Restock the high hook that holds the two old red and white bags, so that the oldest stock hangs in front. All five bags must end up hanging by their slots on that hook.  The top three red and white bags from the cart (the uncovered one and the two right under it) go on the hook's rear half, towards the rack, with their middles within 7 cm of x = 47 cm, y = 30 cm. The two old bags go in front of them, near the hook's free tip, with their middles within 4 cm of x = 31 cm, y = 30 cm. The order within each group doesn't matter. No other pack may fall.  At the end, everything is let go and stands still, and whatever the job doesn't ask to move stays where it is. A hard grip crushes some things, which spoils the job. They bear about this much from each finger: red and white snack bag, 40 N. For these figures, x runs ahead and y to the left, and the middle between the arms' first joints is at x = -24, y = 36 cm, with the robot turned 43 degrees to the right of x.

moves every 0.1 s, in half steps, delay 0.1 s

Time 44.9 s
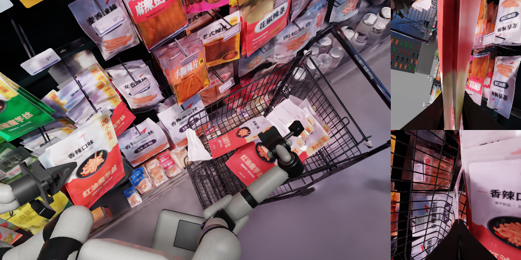C568 R533761343487573567552563442000e487721256 L401662294558552563420522556017e342697232

R516478570505524497500
R519488565505522495500
R529510563501528496500
R520502553501522496500e492452545
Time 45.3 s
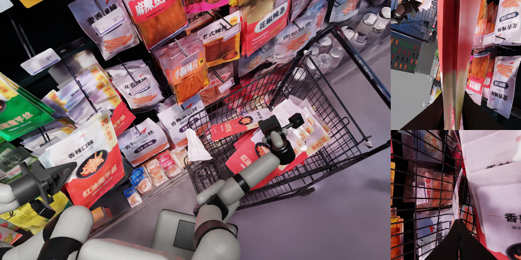C568 R537763354501574567541561432000e482713267 L401662294558552563420522556017e342697232

R502498547505512497500e486460536
R491504551509508496500
R488514548509506496500
R481518543508504498500
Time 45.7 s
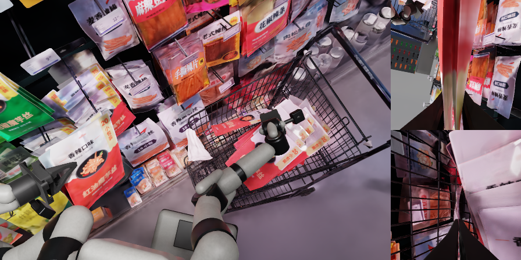C568 R541766361511574566536559428001e482707273 L401662294558552563420522556017e342697232

R477522534506500499514e497480515
R472524531506500499507e495480515
R471522525504502499508
R493506522505504497500
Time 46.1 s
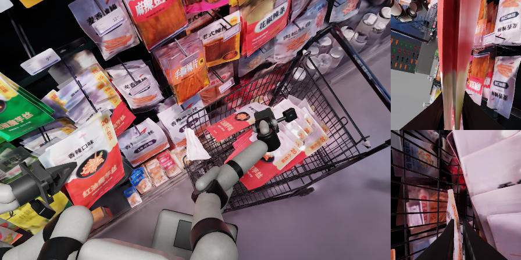C568 R536772365511573567536560429009e482704275 L401662294558552563420522556017e342697232

R489500513505502495514
R479496507505502495511
R461492501505502495511
R453498492503502497506e431508495
